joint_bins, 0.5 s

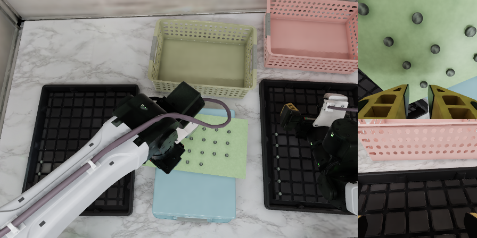R joints 4 89 20 42 9 4, 375 -314 66, 88 -12 -46, -13 -99 1, 93. L joints -42 105 87 -71 -1 0, 255 75 115, 2 0 -100, -68 -74 -1, 18. Camera 145 32 694, 32 0 -95, -3 -100 -1

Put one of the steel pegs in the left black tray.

128 128 128 128 128 128 255 127 127 126 130 127 128 50
